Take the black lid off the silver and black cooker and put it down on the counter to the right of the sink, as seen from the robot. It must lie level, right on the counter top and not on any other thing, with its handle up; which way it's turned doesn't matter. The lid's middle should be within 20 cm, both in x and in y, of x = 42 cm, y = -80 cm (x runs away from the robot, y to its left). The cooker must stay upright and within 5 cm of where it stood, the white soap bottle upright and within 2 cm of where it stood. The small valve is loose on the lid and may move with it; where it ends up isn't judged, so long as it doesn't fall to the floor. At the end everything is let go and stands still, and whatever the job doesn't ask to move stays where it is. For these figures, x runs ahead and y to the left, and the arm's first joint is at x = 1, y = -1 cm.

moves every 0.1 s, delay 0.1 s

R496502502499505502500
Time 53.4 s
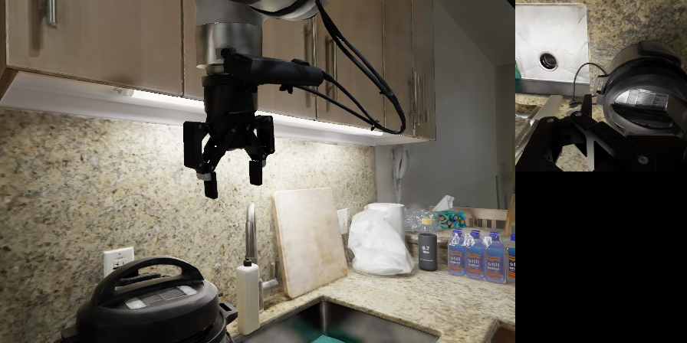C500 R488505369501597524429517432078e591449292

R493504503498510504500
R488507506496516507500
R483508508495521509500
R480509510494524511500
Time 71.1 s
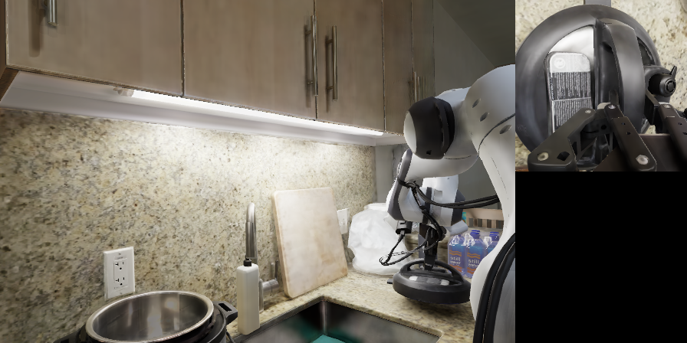C500 R634576512510589543548457577027e586478382

R506522512
R504519510
R502516508
R501514507
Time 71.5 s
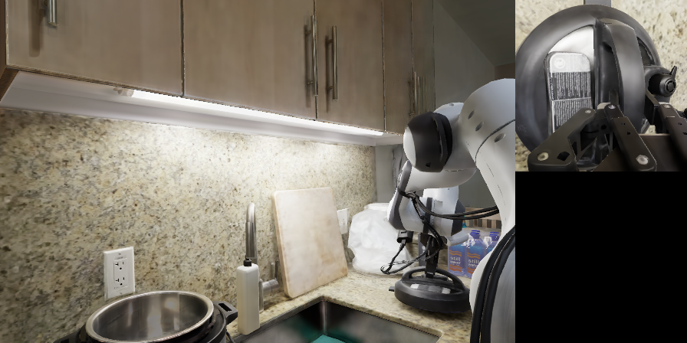C500 R635581514511589543549457576027e587482385

R501512506
R501511506
R501511505
R501511505
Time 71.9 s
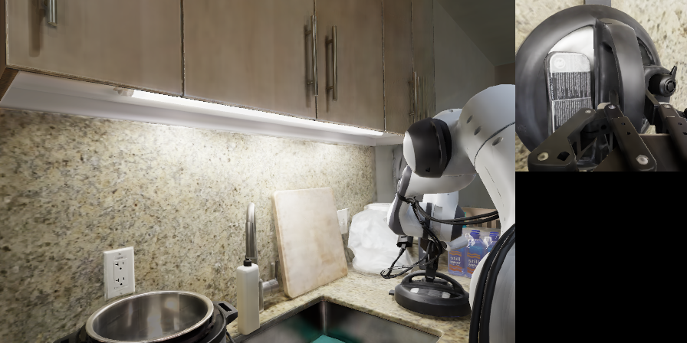C500 R636585515511589543549457576027e588485386

R500509504
R500506504
R499506503
R499506502
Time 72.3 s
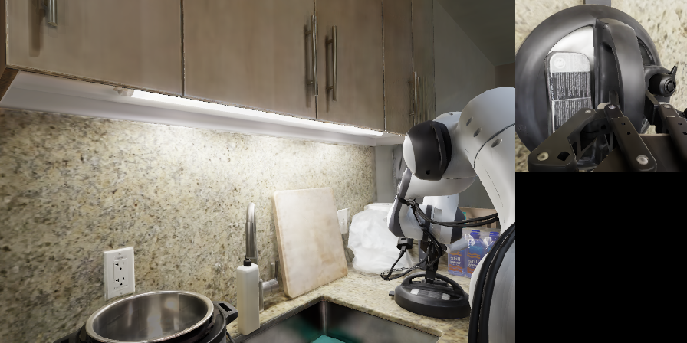C500 R636585515511589544549456576027e588486386

R499506502
R499506502
R500506501
R500506500
R499505499
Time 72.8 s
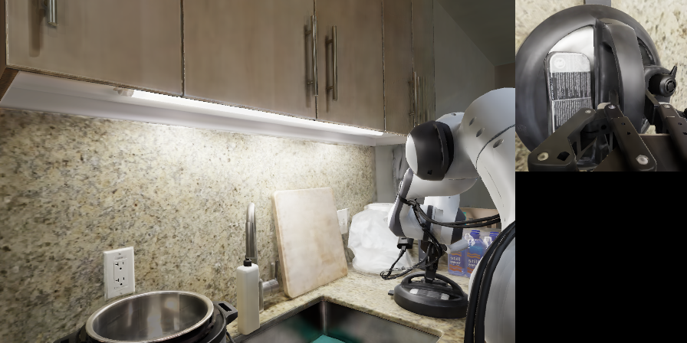C500 R636586516510589545550456575027e589486386

R499505498
R499505498
R499505497
R499505497499500500532
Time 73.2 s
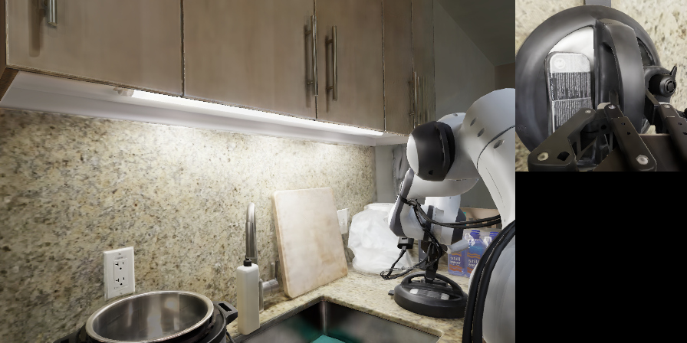C500 R636586516510589545550456575027e590486387

R499505497499500500532
R499505497499500500532
R500503498499500500524
R500502498499500500517
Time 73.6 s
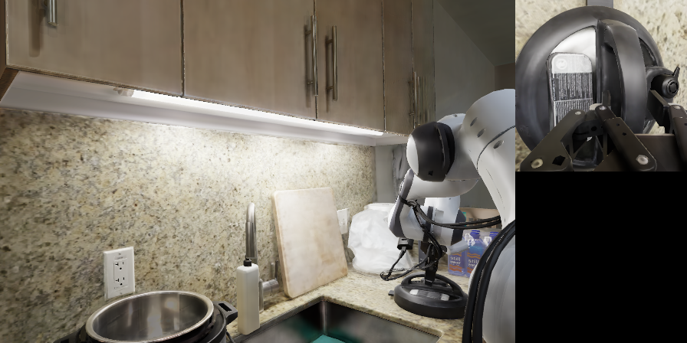C500 R636587516509589545550457575046e590487387

R500501498499500500509
hold
hold
hold
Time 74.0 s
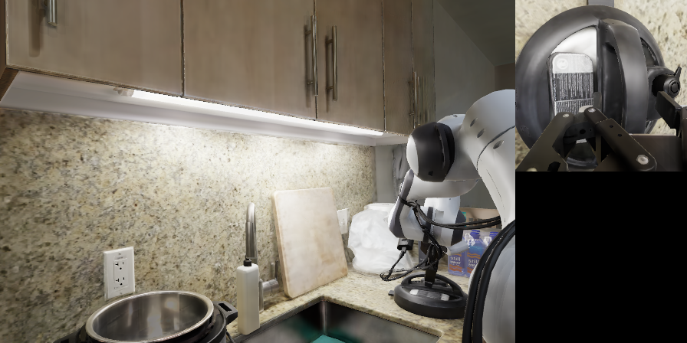C500 R636587516509589545550457575059e590487387

hold
hold
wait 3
R500490495500500500511
R499481491500500500511
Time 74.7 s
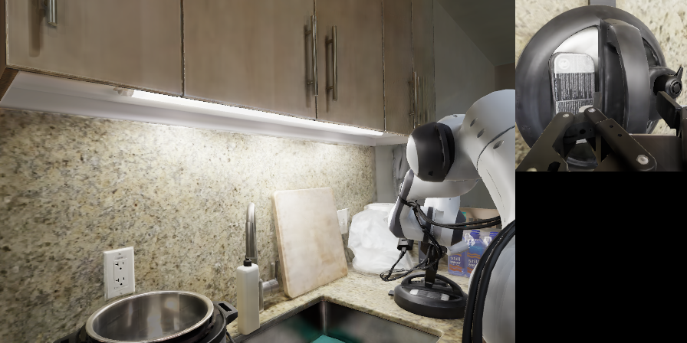C500 R636587516509589544550457576060e590486387

R497463482500500500516
R494448472499500500509
R492443465499500500508
R489443461
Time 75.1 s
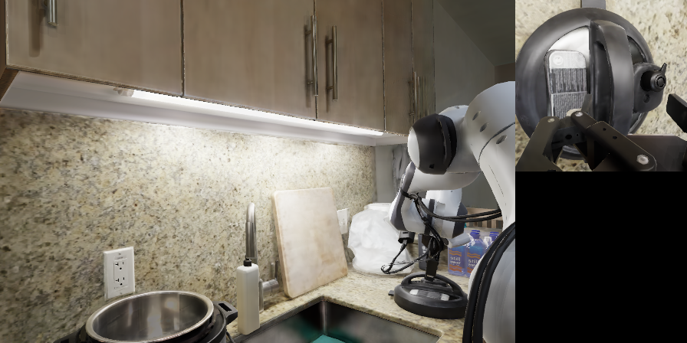C500 R637579515509589545550456575078e589482384

R489461466
R489479472
R492494479
R494501484
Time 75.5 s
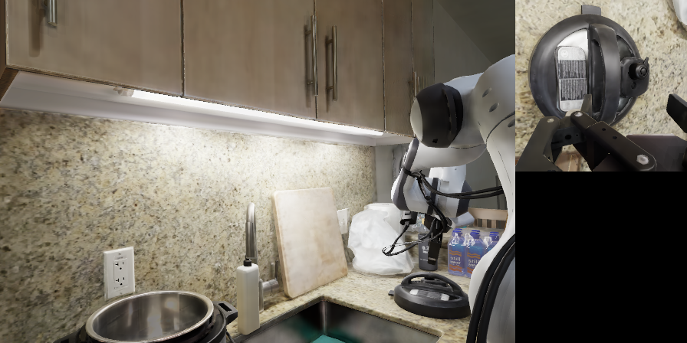C500 R635566509509589545550457575078e587472377

R495502488
R496499490
R497497493
R498495496
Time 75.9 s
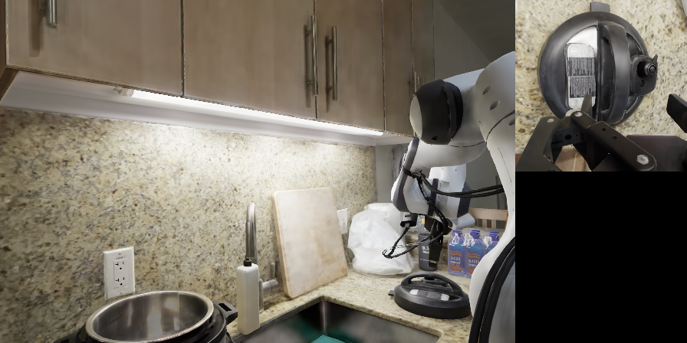C500 R634568506509590544550458576078e587471376

R499496498
R501498500
hold
R501501502
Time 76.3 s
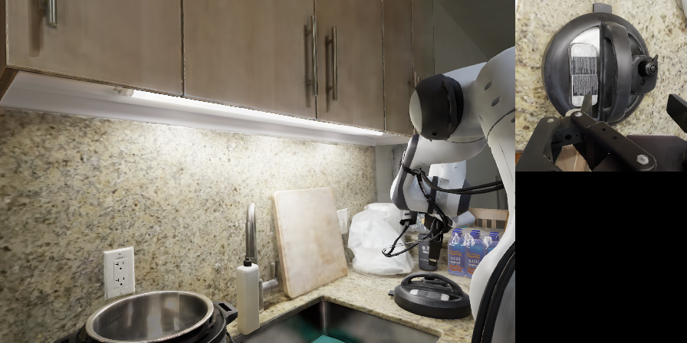C500 R633566505509589544550458576078e586470375

R501501502
R501501503
R500501503
R500501502
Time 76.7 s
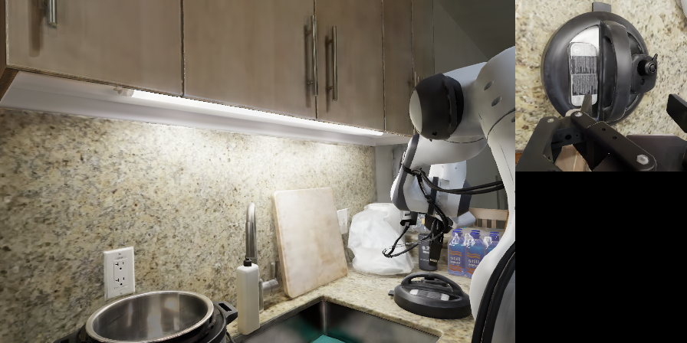C500 R634567505509589544550457575078e586470375

R500501502
R500501502
R500501502
R501501502
R501501502
R501501502
R501501502
R501501502
R501501502
R501501502
R501500502
R500500502
R500499502
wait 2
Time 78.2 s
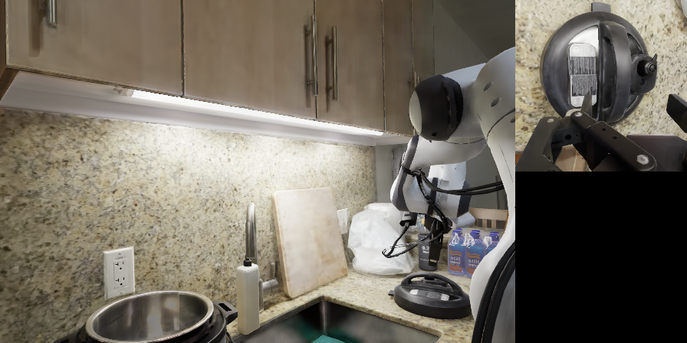C500 R634567506510589544550457575078e586470375

hold
hold
hold
hold
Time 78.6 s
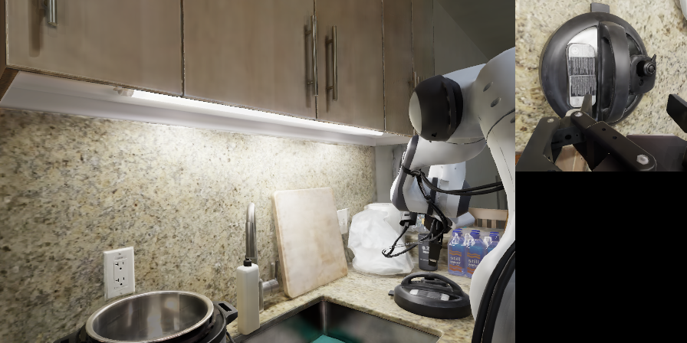C500 R634567506510589545550457575078e586470375

hold
hold
hold
hold
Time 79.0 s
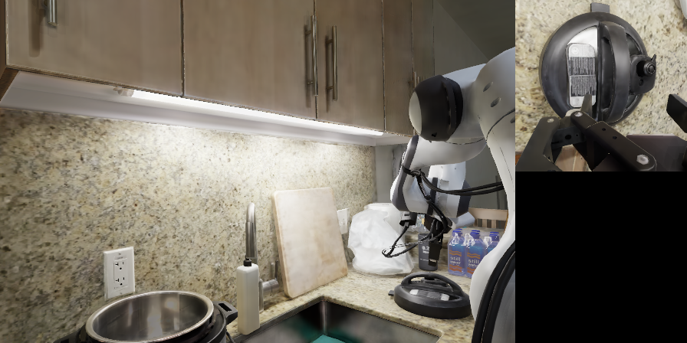C500 R634567506510589545550457575078e586470375

hold
hold
hold
hold
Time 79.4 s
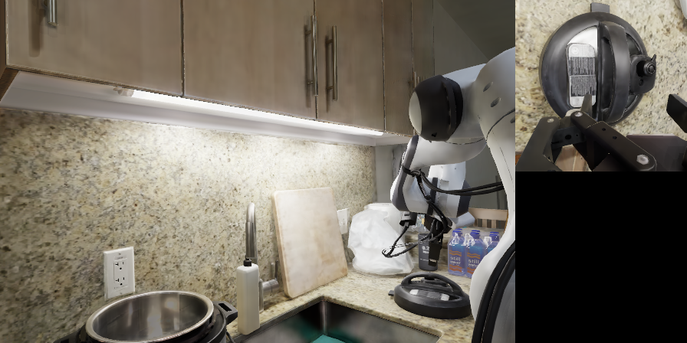C500 R634567506510589545550457575078e586470375

done
